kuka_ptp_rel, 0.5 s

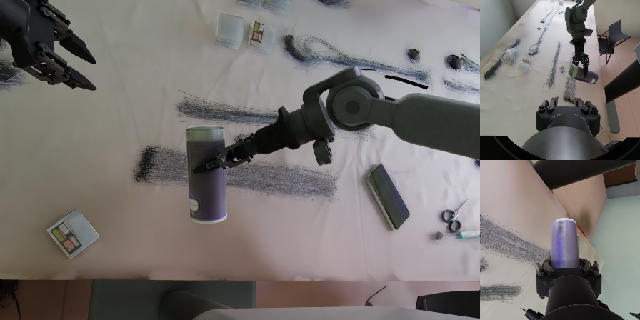R joints 26 50 -91 101 -53 36 6, 320 69 160, -25 69 -68, -46 54 71, 74. L joints 115 13 -80 -99 -45 18 72, 399 280 324, 1 -59 -81, -99 -13 9, 45. Camera 133 218 850, 27 -29 -92, 1 -95 31

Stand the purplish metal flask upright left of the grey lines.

R: PTP_REL {A1 -2.05, A2 5.13, A3 -1.24, A4 -2.52, A5 -18.01, A6 -14.43, A7 11.01}
R: GRIP(33.1)
L: PTP_REL {A1 -2.67, A2 0.46, A3 3.32, A4 0.02, A5 -0.78, A6 -0.59, A7 -0.51}
L: GRIP(44.7)
